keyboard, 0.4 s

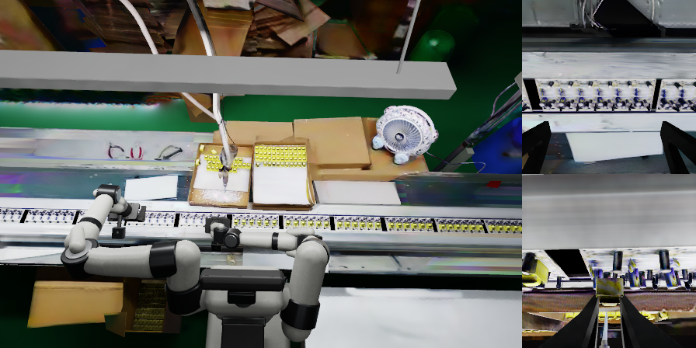R -155 1283 468, 3 80 60, -100 0 5, 17. L -497 1169 430, -1 100 0, -100 -1 2, 89. Camera 1288, 2 88 48, 100 -2 0

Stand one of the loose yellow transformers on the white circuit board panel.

R> f3 x14
